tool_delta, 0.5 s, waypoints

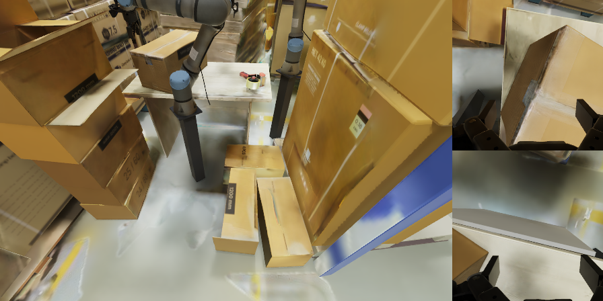R 10 410 1906, -12 99 10, 99 10 13, 88. L -552 388 1319, -13 96 23, 1 -23 97, 88. Camera 745, -1 72 69, 100 2 0

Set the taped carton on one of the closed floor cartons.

R494344551497476535500 L504478534507484427500
